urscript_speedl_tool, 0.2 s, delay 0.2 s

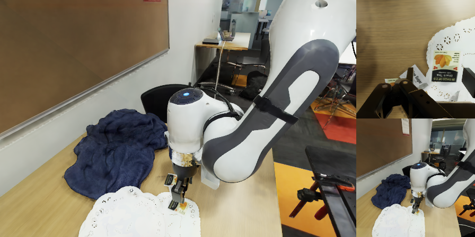R 27 501 331, 3 100 3, -40 4 -92, 68. Camera 566, 0 56 83, 100 -1 0

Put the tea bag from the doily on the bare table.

speedl(in_tool([-0.003, 0.019, 0.028, -0.03, 0.01, 0.02]), a=5)
rq_move(56)
